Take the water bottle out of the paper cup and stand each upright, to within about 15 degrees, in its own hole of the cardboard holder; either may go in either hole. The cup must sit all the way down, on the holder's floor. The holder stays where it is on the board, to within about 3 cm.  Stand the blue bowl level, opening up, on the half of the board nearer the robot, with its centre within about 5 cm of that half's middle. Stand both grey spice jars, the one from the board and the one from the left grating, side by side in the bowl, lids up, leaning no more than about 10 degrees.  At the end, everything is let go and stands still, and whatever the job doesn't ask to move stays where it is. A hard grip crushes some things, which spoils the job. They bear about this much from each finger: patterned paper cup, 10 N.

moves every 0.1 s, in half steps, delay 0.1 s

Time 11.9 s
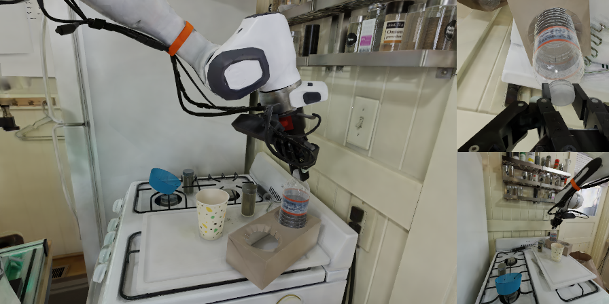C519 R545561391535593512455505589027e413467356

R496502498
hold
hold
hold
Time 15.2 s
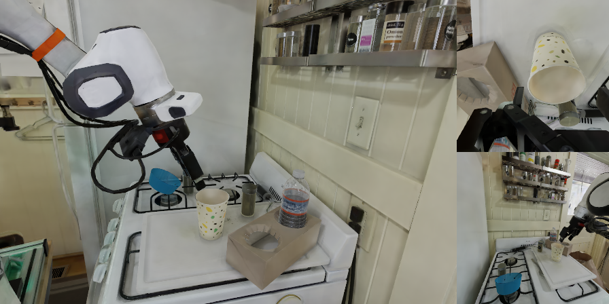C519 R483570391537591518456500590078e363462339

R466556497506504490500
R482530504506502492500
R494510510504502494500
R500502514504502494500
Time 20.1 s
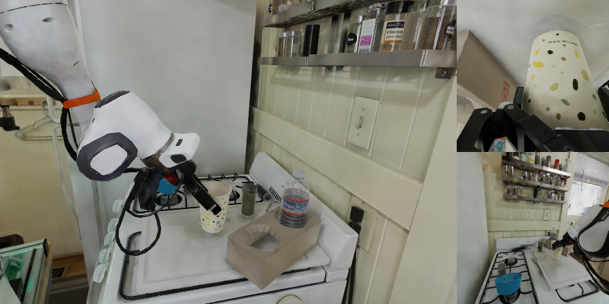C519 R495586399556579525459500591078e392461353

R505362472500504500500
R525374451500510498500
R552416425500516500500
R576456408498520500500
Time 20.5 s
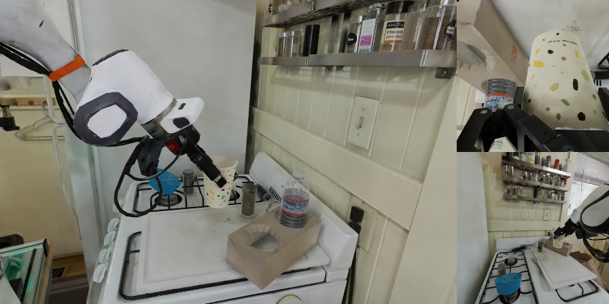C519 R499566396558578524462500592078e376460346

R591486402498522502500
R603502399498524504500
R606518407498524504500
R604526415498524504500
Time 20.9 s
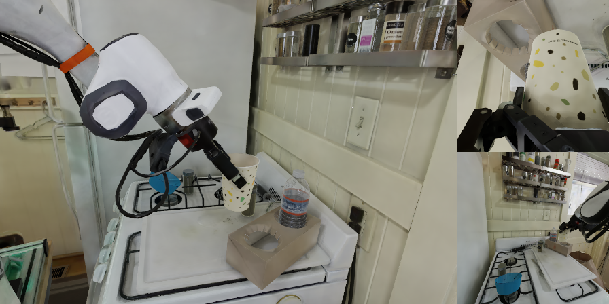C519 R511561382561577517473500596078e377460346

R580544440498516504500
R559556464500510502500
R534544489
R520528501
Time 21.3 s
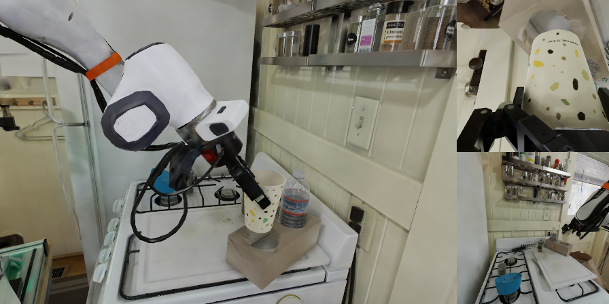C519 R521567371561579511481501598078e389460348

R512510504
R508498502
R504494502
R502494502
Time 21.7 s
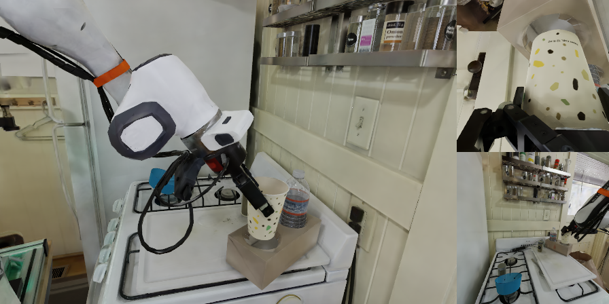C519 R523570371561579511481501598078e393461349

hold
hold
hold
hold
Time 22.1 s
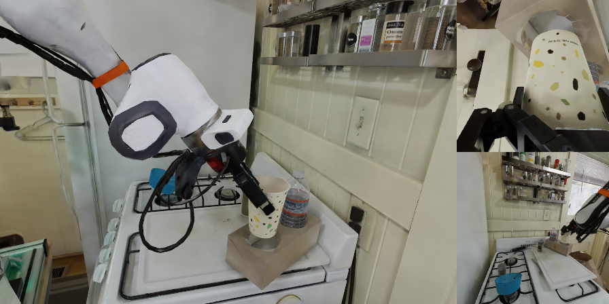C519 R523569372561578511482501598078e393461349

hold
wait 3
R498518502
R500534502
R500558500
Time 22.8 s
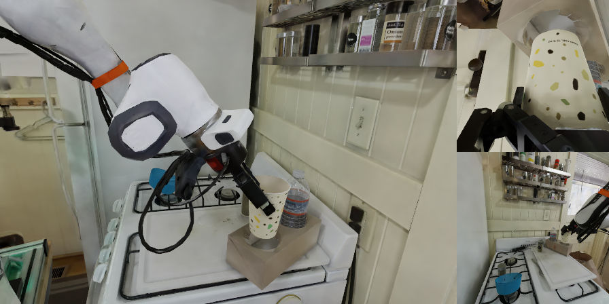C519 R524570371562578511482501598078e394461349

R498574500
R498578500
R500576500
R500562500
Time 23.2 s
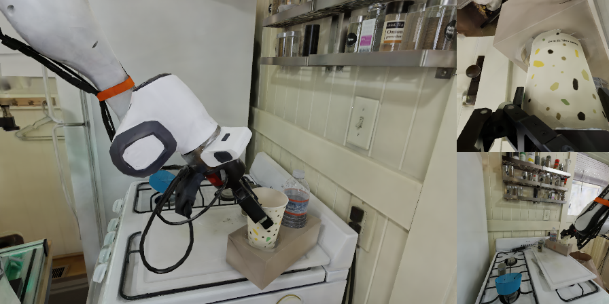C519 R523578372561578511482500598078e401462350

R502552498
R502542496
R502538496
R502526494
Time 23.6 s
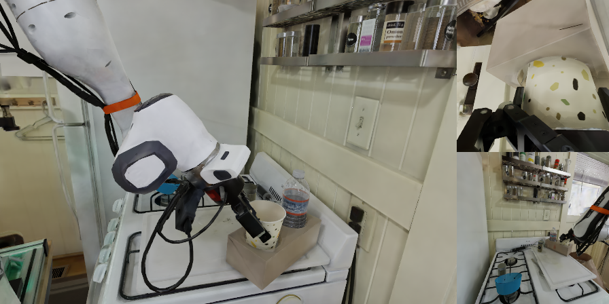C519 R523586372561578512482499598078e408464351

R502518494
R504508494
R504504494
R504502494
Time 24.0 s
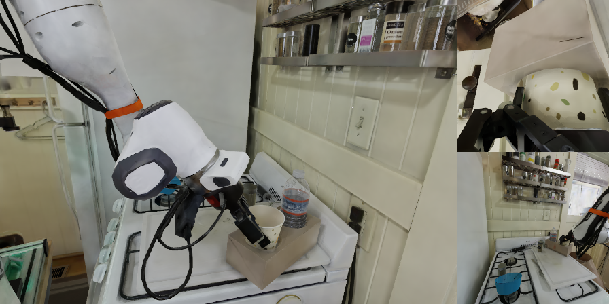C519 R523589372561578512482499598078e410465351

R504502494
R504502496
hold
hold
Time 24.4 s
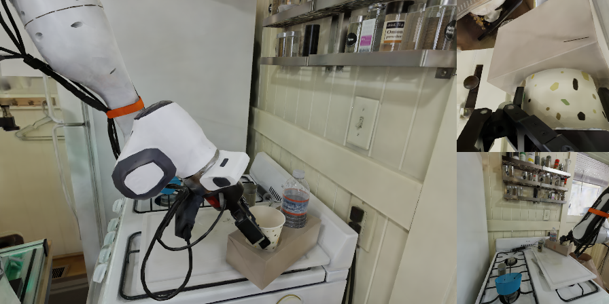C519 R523589371561578511482500598078e410465351

hold
hold
hold
hold
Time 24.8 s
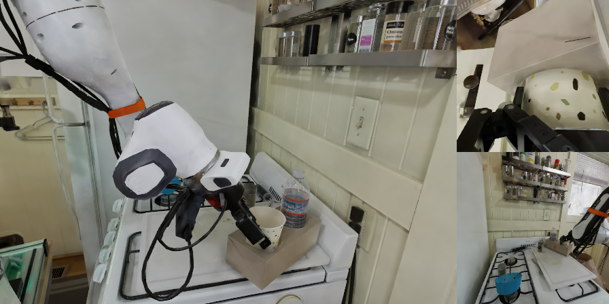C519 R523589371561578511482501598078e410465351

hold
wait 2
R498500500502500502509
R498500500502500502509
R498500500502500502507
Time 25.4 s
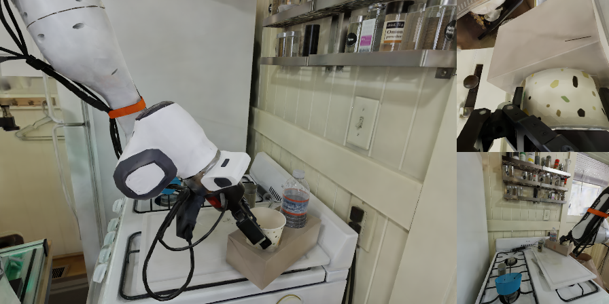C519 R524589371561578511482501598083e411466351

hold
hold
hold
hold
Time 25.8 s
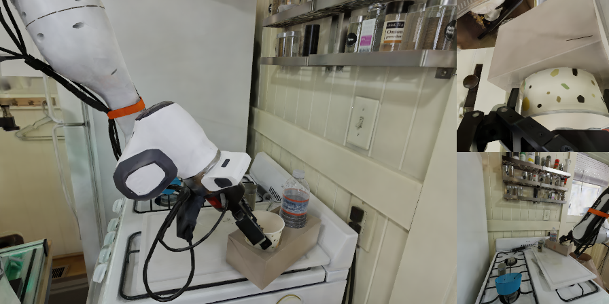C519 R524589371561578511481500598087e411465351

hold
hold
hold
R480496497
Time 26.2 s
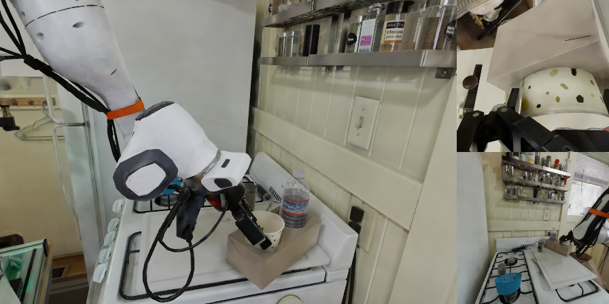C519 R524589371561578512482500598087e411465351

R460492493
R442482488
R426470484498502504500
R413434482496502510500
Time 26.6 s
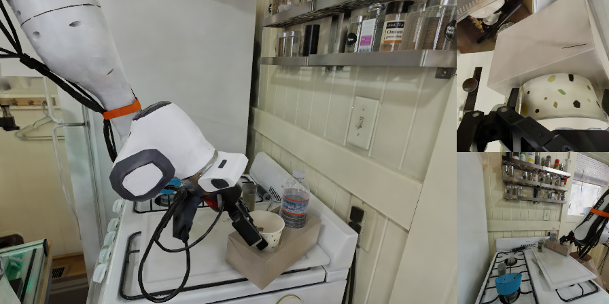C519 R521589371560579512482499598087e408465350

R406402485494504518500
R394386513497504528460
R381384543499504536460
R373420595503504540460
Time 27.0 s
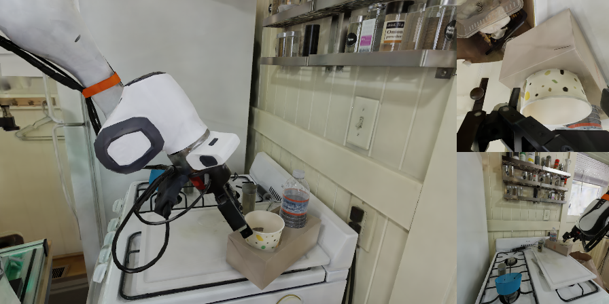C519 R511579370551586509483500599080e391461349

R376456633507502540466
R386488659509502542476
R396508669511502544486
R407514671513502546495
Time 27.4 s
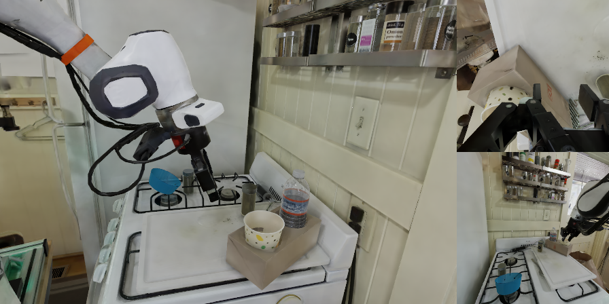C519 R493572387532594508485497599042e373460348

R413514672513502546500
R415518676513502548500
R417520680513502550500
R417530682513502550500
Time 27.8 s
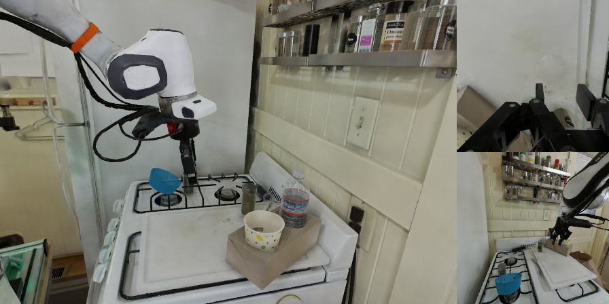C519 R478573410511599511487491599040e376460351

R419538682513500550500
R421554680513498548500
R421566678511498548500
R434566656511498542500
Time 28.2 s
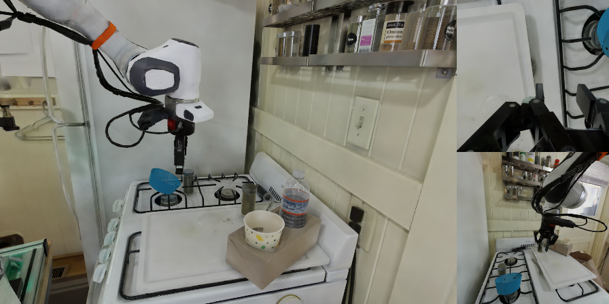C519 R466578433490598514489485598040e388461356

R444562636509498536500
R467542595507500526500
R482522563506502516500
R491506538506502510500
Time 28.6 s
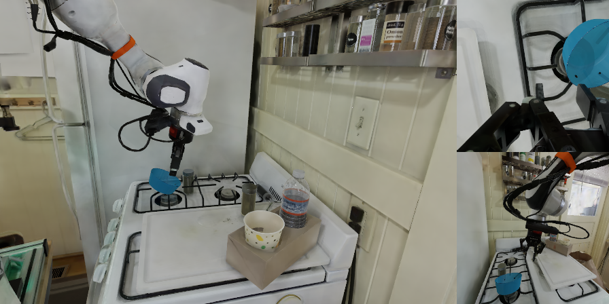C519 R458586448475596515490482598040e400464364

R491498528506502508500
R489494522506502506500
R487496520506502506500
R488498516504502504500
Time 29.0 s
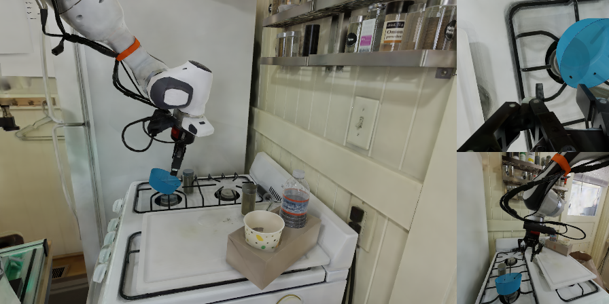C519 R458587451473595517491480598040e403465365

R492502510
R498502504
R502504500
R504502500
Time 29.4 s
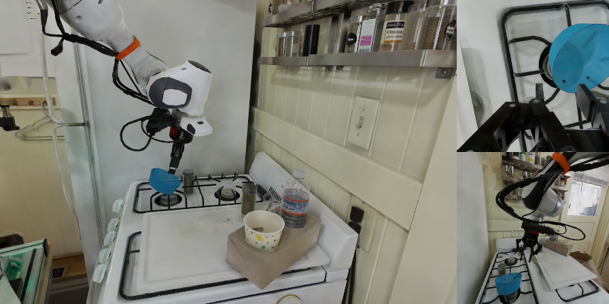C519 R457586453472594518492479597040e402465366

R504502500
hold
hold
hold
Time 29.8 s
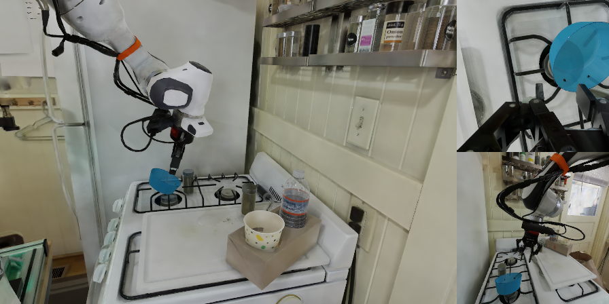C519 R457587453472594518493479598040e403465366

hold
R488526504500492500500
R476552509502488498500
R468570513502486498500
R468582515502488496500
R472578513500492496500
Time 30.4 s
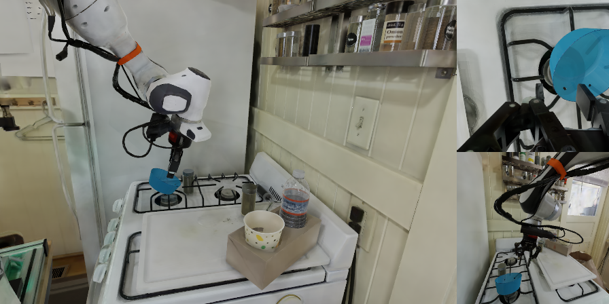C519 R454592454470594517487479597040e405467368

R478568509
R482558506
R486554504
R490538500
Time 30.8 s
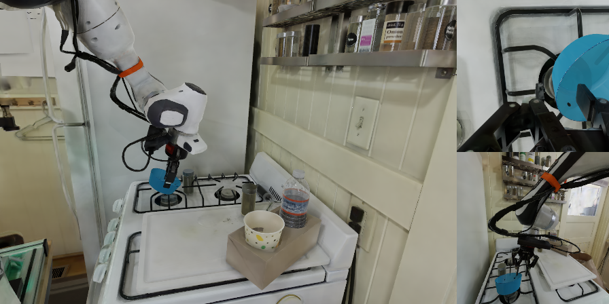C519 R451602456469594516485479597040e409469372

R494524498
R496510496
R498504496502500494500
R498502496502500494500
